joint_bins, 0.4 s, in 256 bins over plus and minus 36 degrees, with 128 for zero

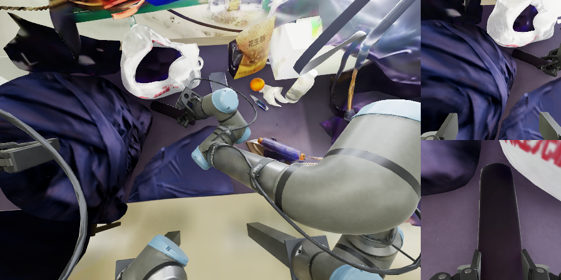R joints -49 -132 -100 -4 104 -18, 620 134 16, 28 55 -79, 89 -46 0, 45. L joints -46 -53 -109 -85 72 40, 373 358 433, 51 1 -86, -1 -100 -1, 88. Camera 255 68 745, 31 -7 -95, -10 -99 4

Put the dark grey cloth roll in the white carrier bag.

127 136 123 124 129 127 12 128 128 128 128 128 128 255
